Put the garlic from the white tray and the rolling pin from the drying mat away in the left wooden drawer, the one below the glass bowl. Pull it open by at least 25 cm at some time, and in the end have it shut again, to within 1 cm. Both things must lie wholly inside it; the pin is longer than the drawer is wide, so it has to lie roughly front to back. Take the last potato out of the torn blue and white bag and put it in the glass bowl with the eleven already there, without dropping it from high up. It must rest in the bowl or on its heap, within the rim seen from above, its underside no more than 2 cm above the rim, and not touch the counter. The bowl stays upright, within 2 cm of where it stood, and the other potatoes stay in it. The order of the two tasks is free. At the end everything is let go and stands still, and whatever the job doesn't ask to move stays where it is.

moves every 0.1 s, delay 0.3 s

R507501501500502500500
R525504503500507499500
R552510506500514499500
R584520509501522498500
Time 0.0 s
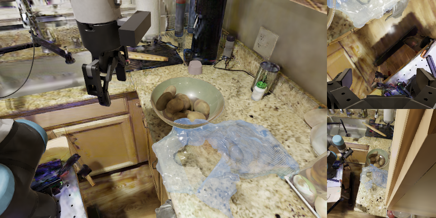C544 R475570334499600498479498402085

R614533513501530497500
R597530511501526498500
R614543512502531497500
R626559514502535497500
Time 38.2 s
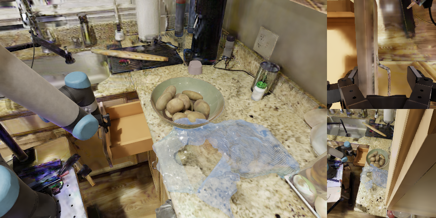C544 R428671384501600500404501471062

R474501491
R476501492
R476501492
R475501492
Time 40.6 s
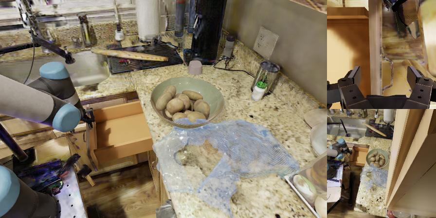C544 R416658380501600500404501471062

hold
hold
hold
R503497506501499501500
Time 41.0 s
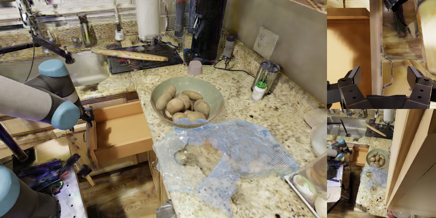C544 R416657380500600500404500471062

R513489523504495501500
R528477548508490500500
R547462576513485499500
R565446601518479498500
R556454585515482498500
R568442596517478496500
R578431604519475494500
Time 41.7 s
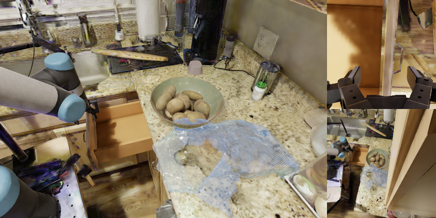C544 R420653388500600504406501466062

R564443583516480494500
R574431590518477492500
R580424591519475489500
R564439571515480491500
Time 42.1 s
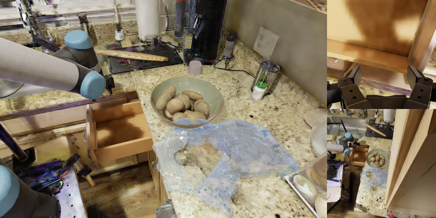C544 R435640411500598519413509451062

R569433571516479489500
R566434565515480489500
R562437558514481488500
R551448546511485490500
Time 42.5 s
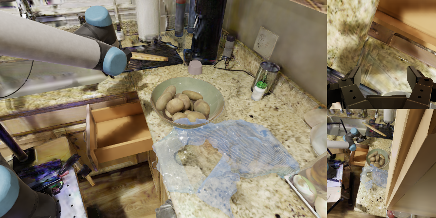C544 R454620435502593536427526437062

R535465531508490493500
R521480518504494496500
R512491509502497498500
R506498504
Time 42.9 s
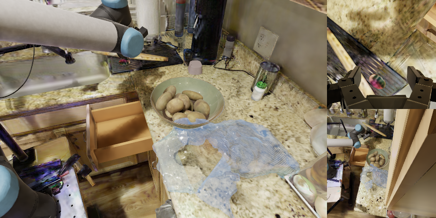C544 R468605450504588547440540431062

R503501502
R502503501
R501503501
R501503500
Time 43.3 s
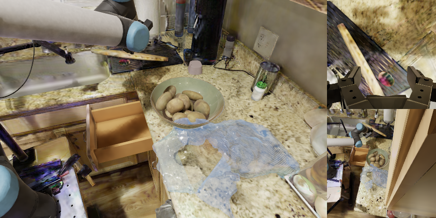C544 R472601453504587550444543430062

hold
hold
hold
hold
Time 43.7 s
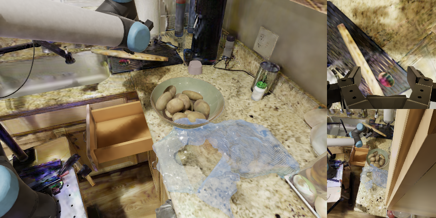C544 R472602453504587550444543429062

hold
R500500502
R502501510499498501500
R504502521498495502500
R507504535496492503500
R509506548495489505500
R509510560494487506500
R508514569493484507500
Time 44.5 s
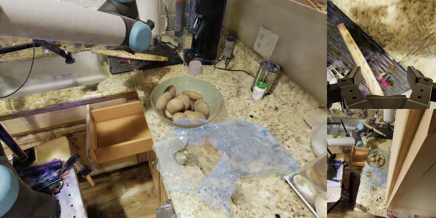C544 R473602455503587549445542428062

R506519575492482508500
R502524578492481509500
R497529578492480510500
R491534575492480511500
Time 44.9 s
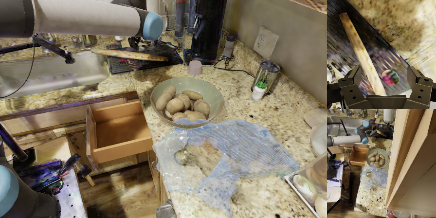C544 R476604468494589545450536421062

R486537570493480511500
R481539563493481511500
R478539555494483510500
R476538546494484509500
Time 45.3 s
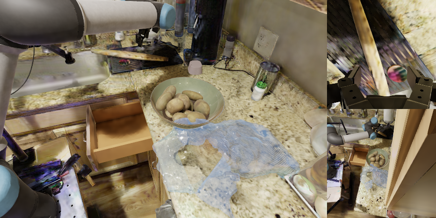C544 R476610485482591538460528413062

R476534537495486508500
R478529528496489507500
R482522520497492505500
R487515512498495503500
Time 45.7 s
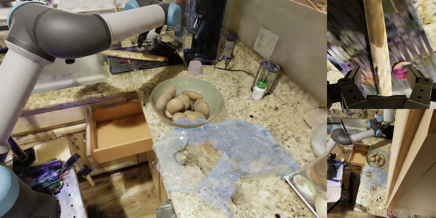C544 R471620501468591528473520406062

R492509507499497502500
R495505504
R497502502
R497501501
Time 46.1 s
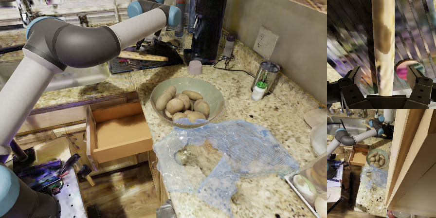C544 R467626506462590523479516403062

R497501501
R498500501
R498500500
hold
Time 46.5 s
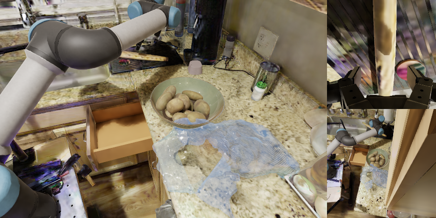C544 R467626507461590522480516403062

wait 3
R499505501
R497511502
R495516503500499500500
R494520504
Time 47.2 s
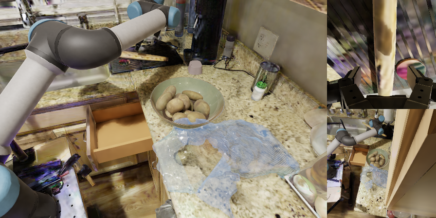C544 R466627507461589522480515403062

R493523504
R493524504
R493525504500499500500
R493525504
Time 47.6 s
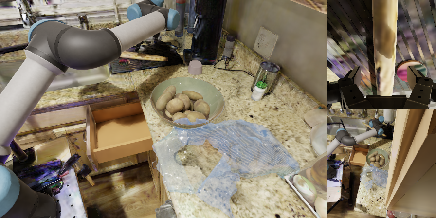C544 R465629508461589522481515403062

R492525505
R491525505
R491525505
R491524505
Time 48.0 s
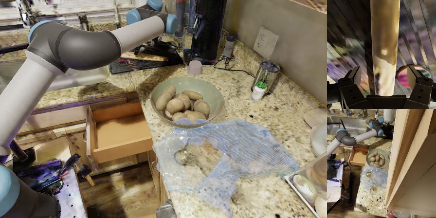C544 R463635508461589522482516403062

R493520504
R494516504
R496513503
R496511502
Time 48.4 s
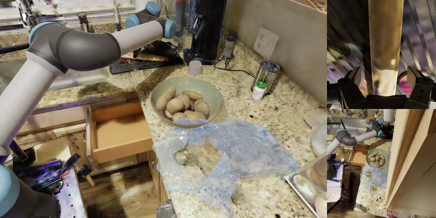C544 R461639510461589522482516403062

R498508501500500500460
R498506501500500500460
R499505501500500500460
R500504500
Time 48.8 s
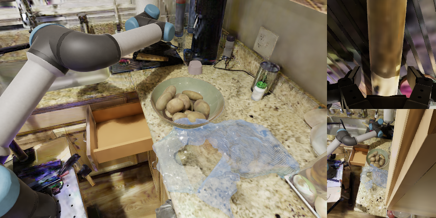C544 R460643510461589522482516403062

R500503500500500500460
R500503500500500500462
R500503500500500500462
R500503500500500500462
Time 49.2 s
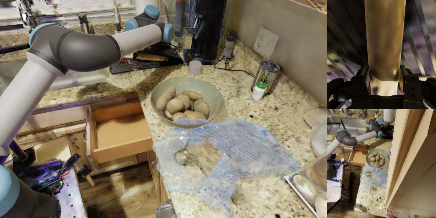C544 R460644511461589522482516403038

R500503500
R500503500
R500503500
R500503500
R500497500
R499491499
R499485499
R499482499
R498477498
R497474497
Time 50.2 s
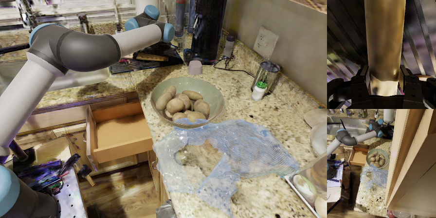C544 R460644511461589522482516403038

R496472496
R495470495
R494470495
R494470494
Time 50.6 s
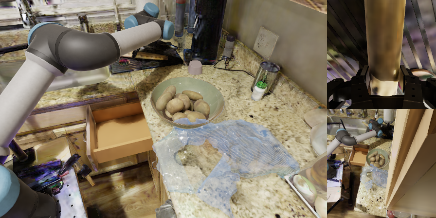C544 R459640510461589521482515403038

R493470494
R495475495
R495475495
R495475495
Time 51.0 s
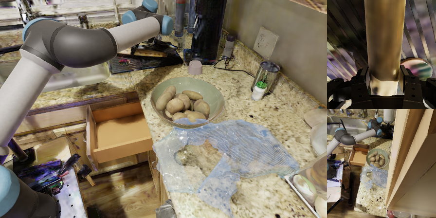C544 R458636509461589521482515403038

R494473494
R493472493
R493471493
R493471493
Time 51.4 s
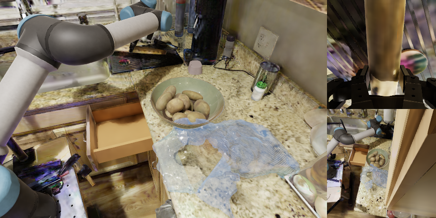C544 R456630507461589521482515403038

R493471493
R494475494
R496480496
R497485497
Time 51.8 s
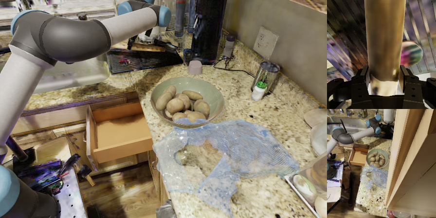C544 R455625505461589521482515403038

R499489498
R499491499
R500492500
R500493500
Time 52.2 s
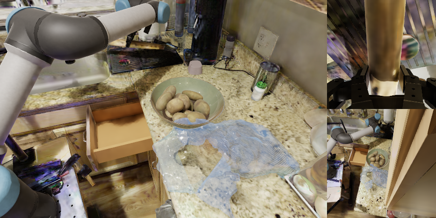C544 R454622504461589521482515403038

R500494500
R500495500
R500496500
hold
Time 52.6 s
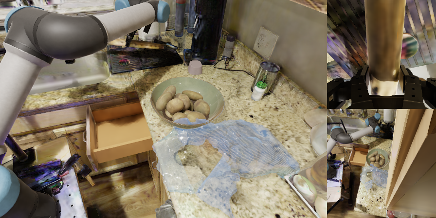C544 R453621504461589521482515403038

hold
hold
R500502500
R500502500
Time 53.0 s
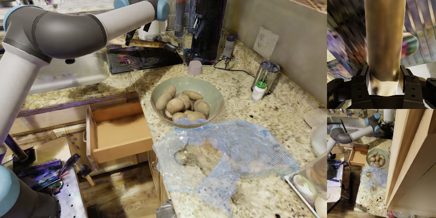C544 R453619504461589522482516403038

R500502500
R500502500
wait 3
R502500499
R506496494499502500490
R512491487498505500490
R519483477498509500490
R527474465497513500490
R533467453497517500490
R537461441497521500490
R540458429496524499490
